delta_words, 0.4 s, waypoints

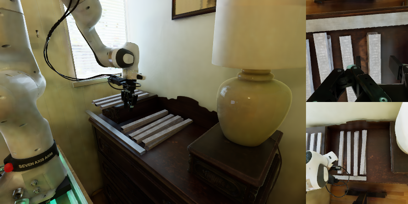R -145 329 779, -11 99 -12, -64 2 77, 51. Camera 463, -1 35 94, 100 1 0

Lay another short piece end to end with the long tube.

R right 135 down 60 near 101 tipleft 1 close 1
